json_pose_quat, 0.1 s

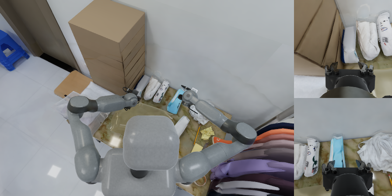R 563 -338 165, 44 -10 -89, -49 -86 -14, 77. L 644 61 111, 65 -5 -75, -38 -88 -28, 75. Camera -103 -16 1359, 50 -2 -87, 0 -100 2
{"right": {"position": [0.563, -0.338, 0.165], "rotation": [0.011, -0.936, 0.262, -0.234], "gripper": 0.077}, "left": {"position": [0.644, 0.061, 0.111], "rotation": [0.063, -0.906, 0.236, -0.345], "gripper": 0.075}}

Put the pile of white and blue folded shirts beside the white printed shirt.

{"right": {"position": [0.563, -0.338, 0.166], "rotation": [0.011, -0.936, 0.262, -0.235]}, "left": {"position": [0.643, 0.062, 0.109], "rotation": [0.065, -0.906, 0.239, -0.342], "gripper": 0.076}}
